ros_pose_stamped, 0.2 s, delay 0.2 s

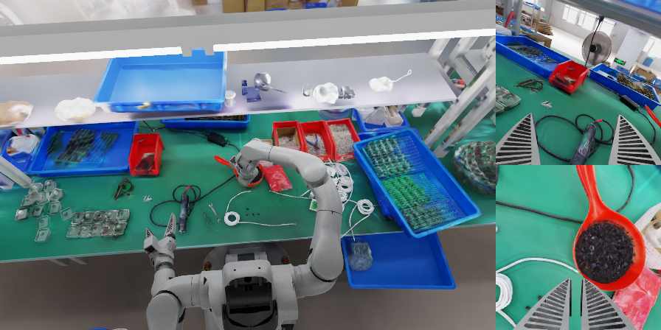R 568 -39 140, 24 -1 -97, 68 -71 18, 15. L 346 362 231, 91 22 -36, 34 -89 30, 119. Camera -148 -3 1407, 54 -3 -84, -8 -100 -2
right_pose: {position: {x: 0.5681, y: -0.0395, z: 0.1405}, orientation: {x: 0.918, y: 0.377, z: 0.110, w: 0.050}}
right_gripper: {position: 0.0149}
left_pose: {position: {x: 0.3459, y: 0.3623, z: 0.2310}, orientation: {x: 0.790, y: 0.231, z: 0.567, w: 0.026}}
left_gripper: {position: 0.1191}

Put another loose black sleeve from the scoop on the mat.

right_pose: {position: {x: 0.6239, y: -0.0613, z: 0.1374}, orientation: {x: 0.948, y: 0.283, z: 0.133, w: 0.064}}
right_gripper: {position: 0.0171}
left_pose: {position: {x: 0.3460, y: 0.3622, z: 0.2313}, orientation: {x: 0.790, y: 0.231, z: 0.567, w: 0.026}}
